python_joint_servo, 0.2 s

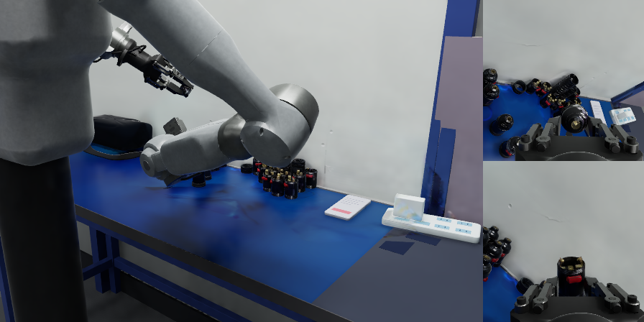R joints -32 54 -55 99 24 -17 64, 539 -58 147, 99 11 -12, 16 -76 62, 34. L joints 8 -27 36 -111 -122 27 -20, 504 69 271, 49 -67 -56, -25 -72 65, 38. Camera -461 -743 475, 79 52 -31, 55 -83 0
right.servo_j([-0.565, 0.938, -0.961, 1.719, 0.413, -0.298, 1.113])
right.gripper.move(0.034)
left.servo_j([0.142, -0.472, 0.628, -1.943, -2.124, 0.476, -0.350])
left.gripper.move(0.038)

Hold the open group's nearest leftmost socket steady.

right.servo_j([-0.444, 0.787, -1.079, 1.834, 0.269, -0.417, 0.974])
right.gripper.move(0.020)
left.servo_j([0.170, -0.586, 0.707, -1.960, -2.069, 0.368, -0.411])
left.gripper.move(0.028)
